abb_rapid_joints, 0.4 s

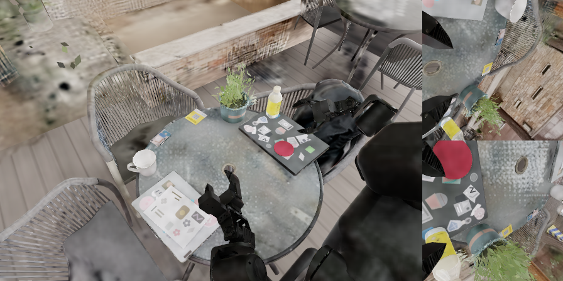R joints 16 -43 -19 -137 7 35 56, 445 -296 138, 68 42 -60, 73 -46 50, 94. L joints 4 1 26 -146 76 78 21, 434 153 176, 83 -48 -29, -25 -78 58, 72. Camera 110 482 943, 47 -43 -77, -68 -74 0
T_ROB_R: MoveAbsJ [16.5,-43.1,-19.3,-137.1,7.3,35.2,56.1], vmax, fine, tool0;
T_ROB_R: g_MoveTo 94.4;
T_ROB_L: MoveAbsJ [4.4,0.7,26.4,-145.7,76.5,78.3,20.9], vmax, fine, tool0;
T_ROB_L: g_MoveTo 72.0;

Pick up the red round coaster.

T_ROB_R: MoveAbsJ [14.1,-54.4,-13.1,-133.6,10.1,28.0,60.7], vmax, fine, tool0;
T_ROB_L: MoveAbsJ [11.4,0.4,15.4,-143.1,82.3,66.2,26.9], vmax, fine, tool0;
T_ROB_L: g_MoveTo 61.8;
